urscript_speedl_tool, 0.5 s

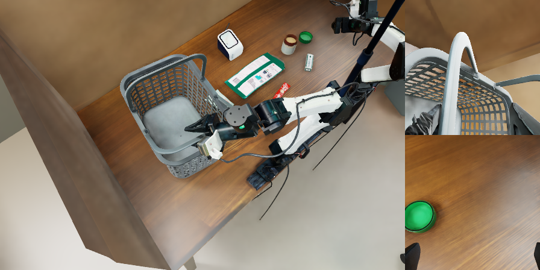R 646 1035 1118, -9 66 75, 99 0 12, 100. L -39 828 429, -93 37 4, -31 -81 49, 52. Camera 1194, -1 89 46, 100 1 0

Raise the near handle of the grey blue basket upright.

speedl(in_tool([0.000, 0.000, 0.000, 0.00, 0.00, 0.00]), a=5) # right
rq_move(0) # right
speedl(in_tool([-0.029, 0.132, 0.030, 0.27, -0.12, 0.59]), a=5) # left
rq_move(155) # left
